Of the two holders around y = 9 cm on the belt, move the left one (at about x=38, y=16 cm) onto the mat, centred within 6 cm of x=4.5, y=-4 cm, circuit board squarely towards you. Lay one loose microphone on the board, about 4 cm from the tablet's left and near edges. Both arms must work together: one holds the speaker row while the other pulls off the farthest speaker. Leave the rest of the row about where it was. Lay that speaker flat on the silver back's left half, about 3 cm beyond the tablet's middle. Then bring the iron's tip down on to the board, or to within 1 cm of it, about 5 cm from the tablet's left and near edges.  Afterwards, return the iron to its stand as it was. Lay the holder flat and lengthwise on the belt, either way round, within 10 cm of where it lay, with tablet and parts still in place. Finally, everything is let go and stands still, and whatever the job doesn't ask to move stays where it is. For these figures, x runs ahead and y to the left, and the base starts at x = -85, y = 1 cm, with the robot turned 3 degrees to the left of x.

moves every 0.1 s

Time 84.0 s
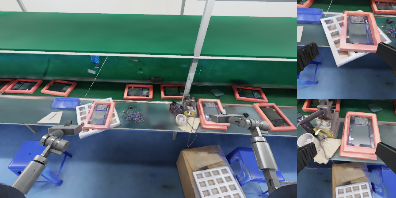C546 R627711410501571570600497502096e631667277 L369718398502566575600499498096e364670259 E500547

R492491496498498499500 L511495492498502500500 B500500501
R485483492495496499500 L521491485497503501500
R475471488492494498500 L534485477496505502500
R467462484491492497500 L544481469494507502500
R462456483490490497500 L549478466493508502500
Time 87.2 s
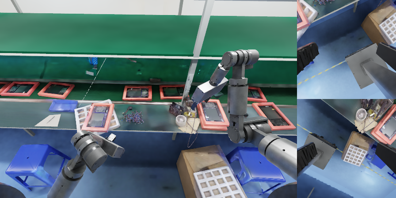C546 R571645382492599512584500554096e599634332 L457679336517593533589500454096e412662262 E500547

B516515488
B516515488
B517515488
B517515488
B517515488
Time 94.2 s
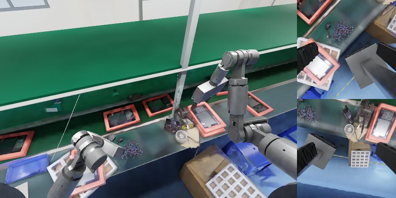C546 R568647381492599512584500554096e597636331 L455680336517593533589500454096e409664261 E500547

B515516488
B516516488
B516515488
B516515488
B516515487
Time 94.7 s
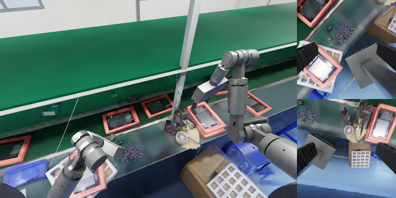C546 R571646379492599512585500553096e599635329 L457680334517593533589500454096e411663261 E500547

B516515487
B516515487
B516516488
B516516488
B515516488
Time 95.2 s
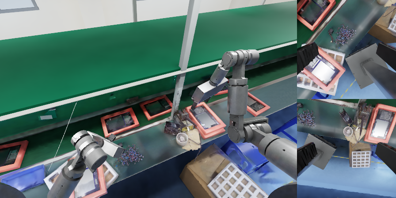C547 R569649379492599512584500554096e598638329 L456683333517593533589500454096e410666259 E500547

B515516488
B515515488
B516515488
B516515488
B516515487
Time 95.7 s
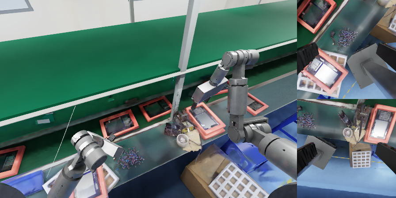C546 R571646381492599512584500554096e600635331 L458680335517593533589500455096e412663261 E500547

B516516487
B516516488
B516516488
B516516488
B516515488
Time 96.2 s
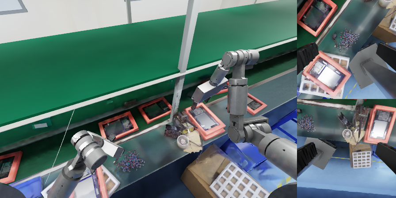C546 R571645378492599512585500553096e599634327 L457679333517593533588500453096e410662260 E500547

B515515488
B515515488
B515515487
B515515487
B516516487
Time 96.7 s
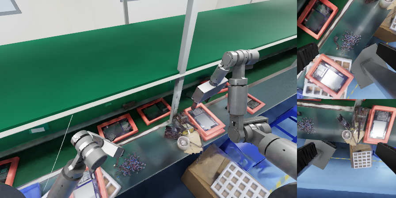C546 R571647381492599512584500554096e599636331 L457680336517593533589500454096e411664262 E500547

B516516488
B516516488
B516516488
B516515488
B515515488
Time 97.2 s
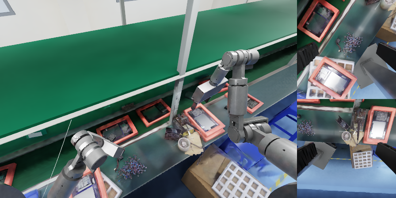C546 R570647380492599512584500554096e599636331 L457681335517593533589500454096e411664260 E500547

B515515488
B515515488
B515516488
B516516488
B516516487
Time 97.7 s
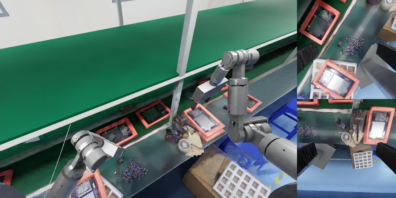C546 R574645380492599512584500554096e603634330 L461678334517593533589500454096e415662260 E500547

B516516487
B516515487
B515515487
B515515488
B515516488
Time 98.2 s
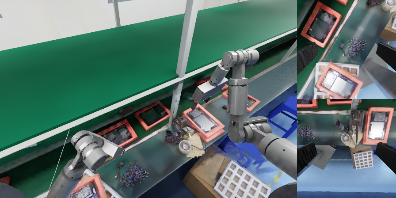C546 R570647384492599512584500554096e599636334 L456681339517593533589500455096e411665264 E500547

B515516488
B512512491
B508509494
B505506496
hold
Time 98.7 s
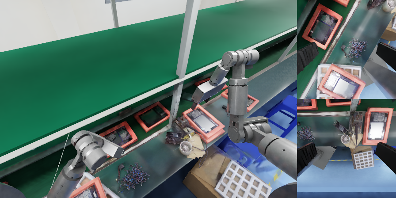C546 R570652381492599512584500554096e598641331 L456685335517593533589500454096e411669261 E500547

hold
hold
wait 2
R500507500e499506500 L500507500e500507500
R500514500e499513500 L500514500e500514500
R499518500e500517501 L500518500e500518500
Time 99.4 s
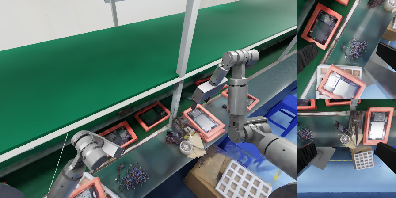C546 R576648380492599512584500554096e605637330 L463681334517593533589500454096e417665260 E500547

R500518500e500517501 L500518500e500518500
R500518500e500517500 L500518500e500518500
R500518500e500517500 L500517500e500517500
R500518500e500517500 L500517500e500517500
R500518500e499517501 L500518500e500518500
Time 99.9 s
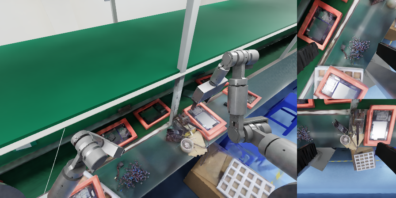C547 R571648378492599512584500554096e599637328 L457681332517593533589500454096e411665258 E500547

R500518500e499517501 L500518500e500518500
R500518500e500517501 L500518500e500518500
R500517500e500516501 L500517500e500517500
R500517500e499516501 L500517500e500517500
R500518500e499517500 L500518500e500518500
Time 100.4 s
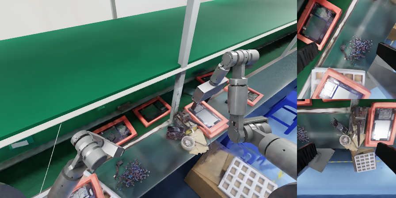C545 R569644383492599512584500555096e598634334 L456678337517593533589500455096e410662263 E500547

R500518500e500517501 L500518500e500518499
R500518500e500517501 L500518500e500518499
R500517500e499516500 L501517500e499517500
R500517500e499516501 L501518499e499518500
R500518500e500517501 L500518500e500518499
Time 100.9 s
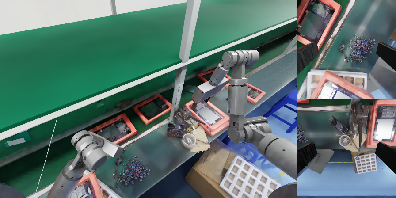C546 R572646382492599512584500554096e601635332 L459680336517593533589500454096e413664262 E500547

R500518500e500517501 L499518500e500518500
R500518500e500517501 L500517500e500518500
R500518500e499517500 L500517500e500518500
R500518500e499517500 L500518500e499518499
R499518500e500517501 L500518500e500518499
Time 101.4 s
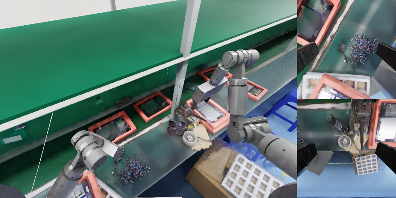C546 R572650380492599512584500555096e601639330 L459684333517593534590500455096e414667258 E500547

R499517500e500517501 L500518500e500518500
R500517500e500517501 L500518500e499518500
R500518500e500517500 L500517500e500517500
R500518500e499517500 L500517500e500518499
R500518499e499517500 L500518500e500518500
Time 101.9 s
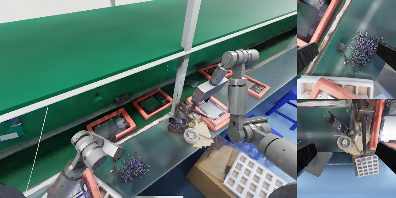C546 R572648380492599512584500555096e601638330 L459682333517593533589500455096e413666258 E500547

R500518499e500517501 L500518500e500518500
R500518500e500517501 L500518500e500518500
R500518500e500516501 L500518500e500517500
R500517500e499516501 L500517500e500517500
R500511500e499510501 L500511500e500511500
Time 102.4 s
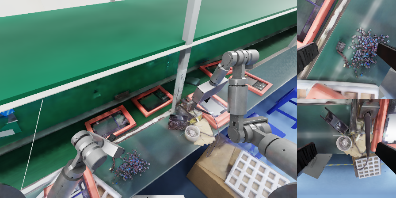C547 R570652380492599512584500554096e599641330 L456685335517593533589500454096e411669260 E500547

R500506500e500505501 L500506500e500506500
R500503500e500502501 L500503500e500503500
R500503500e499502501 L500503500e501504500
R500503500e499503502 L500503500e501505501
R500503500e499503502 L500503499e502505501
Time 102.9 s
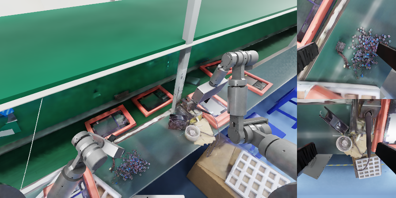C547 R570653380492599512584500554096e599641330 L457686335517593533589500454096e410669260 E500547

R500503500e499504503 L500503499e503506501
R500503500e498504503 L500503500e503507502
R500504500e499503501 L501503501e501505501
R500502500e500502501 L500502500e500503500
R500502500e499502502 L500503500e501504500
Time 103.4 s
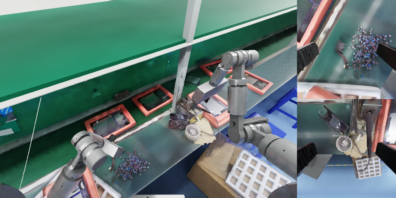C546 R569647381492599512584500555096e598636330 L456681334517593533589500455096e411664260 E500547

R500503500e499503502 L500503500e501505500
R500503500e499504502 L500503500e502505501
R500503500e499503501 L500503500e501504500
R500503500e500502501 L500503500e500503500
R499503500e500503501 L500503500e501504501
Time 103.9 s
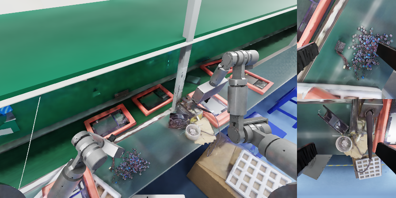C546 R569647381492599512584500555096e598636330 L456681334517593534589500455096e411664259 E500547

R500503500e499503502 L499503500e501505501
R500503500e499504502 L500503500e502506501
R500503499e499504503 L500503500e503506502
R500502500e499502501 Le501504500
Re499500501 Le501501500
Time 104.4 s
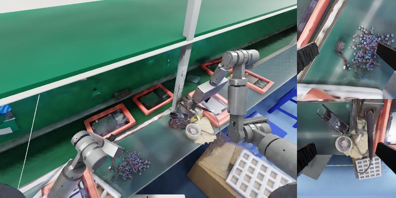C547 R571648378492599512584500555096e600637328 L458681331517593533589500455096e413665257 E500547

Re500500501 Le501501500
Re500500501 Le500501500
Re499500501 Le500501500
hold
hold
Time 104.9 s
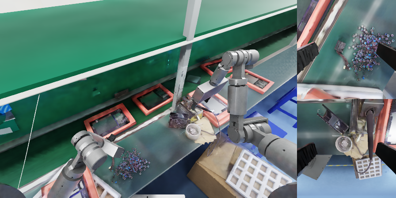C547 R571648378492599512584500555096e600637328 L458681331517593533589500455096e413665258 E500547

hold
hold
L498504509498504502460
L495508518496507503460
L491513533494511506465
L488518543492514508476e485495565
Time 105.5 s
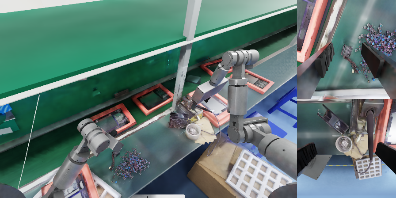C547 R571648378492599512584500555096e600637328 L457685339515596525583502445045e413664268 E500547

L486518549491515508492e481490569
L484520552491517509500
L486519550491516509500
L486517546491515509500
L489513537494511507500
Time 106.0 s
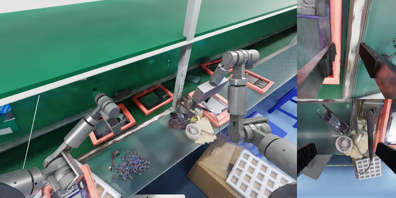C547 R571648378492599512584500555096e600637328 L449697366503600503560501420038e406654302 E500547

L492509526496508505500
L496504513497504502500
L499500504
hold
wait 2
L500509499
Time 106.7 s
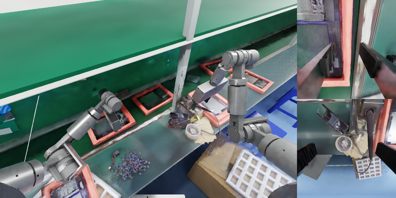C547 R571648378492599512584500555096e600637328 L448699370500600500556500417038e406650308 E500547

L500517498
L499518498
L500516499
L500514499
L499513499
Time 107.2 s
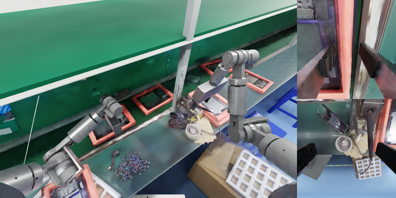C547 R571648378492599512584500555096e600637328 L448708370500600500556500417038e405652306 E500547

L499507500
hold
L500500500501500500463
L500501500501500500463
L500501500500500500484
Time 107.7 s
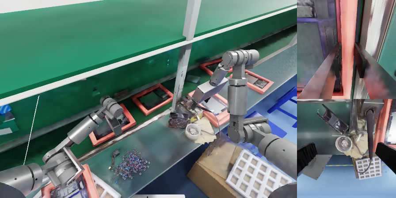C547 R571648378492599512584500555096e600637328 L448709370500600500556500417018e405653305 E500547

L500500500500500500483
L500500500500500500483
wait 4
L500489500
L500477500
L507472496500507500490
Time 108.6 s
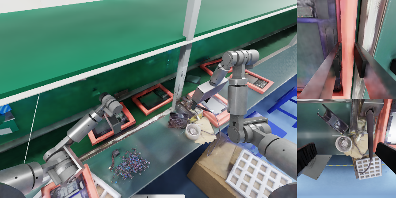C547 R571648378492599512584500555096e600637328 L448702369500600500554500416018e405652306 E500547

L512471492500514500490
L517483488501520499490
L521494485501524499490
L521499483500525500490
L521499483500526501490
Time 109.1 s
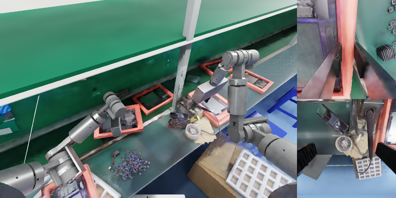C547 R571648378492599512584500555096e600637328 L458696362500600500515500401018e408650307 E500547

L521499483500526500490
L521499483500525500490
L520500484500525500490
L521499483500526500490
L522499483500525500490
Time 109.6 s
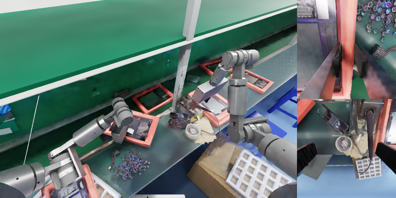C547 R571648378492599512584500555096e600637328 L469696352500600500466500406018e411649306 E500547

L524500483500525500490
L527501484500525500490e508492506
L532502484500525500490e512489507
L536503487501522500490
L543504488501521500490
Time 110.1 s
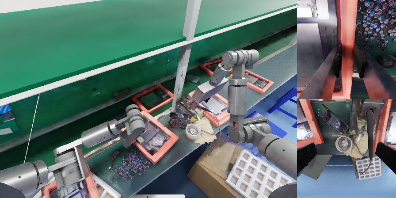C547 R571648378492599512584500555096e600637328 L487697344500600500427500431018e418644308 E500547

L539508490500517500490
L533511492500514500490
L518515495500508500490
L505518498e500497504
L501517500e496498506
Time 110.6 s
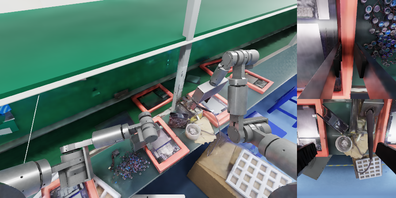C547 R571648378492599512584500555096e600637328 L498704341501600500417501445018e426639307 E500547

L499513502
L499506500
hold
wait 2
L500501500500500501514
L500501500500500501513
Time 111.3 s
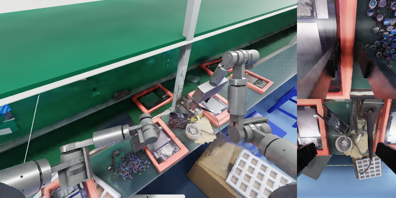C547 R571648378492599512584500555096e600637328 L498707341500600500417500444029e426639308 E500547

L500500500500500500505
hold
hold
hold
L500489500
L500477500
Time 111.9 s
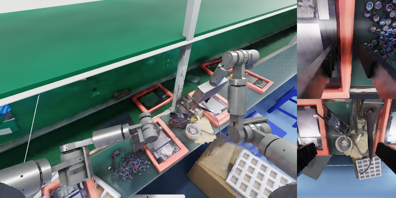C547 R571648378492599512584500555096e600637328 L498704341500600500417500445032e426639308 E500547

L499481492500483500486
L498490483500467500486
L497498477500461499495e496515485
L496502475500457499500e495517482
L494504476500456500500
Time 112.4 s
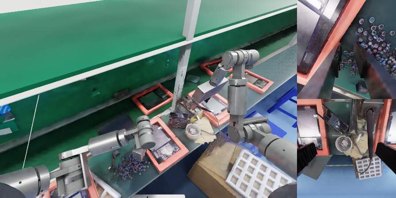C547 R571648378492599512584500555096e600637328 L496700332500600501471501404019e425645301 E500547

L496504474500456500500
L496504474500456500500
L496504474499456499500e499514475
L496504473499456499500e497513476
L495504475500456500500
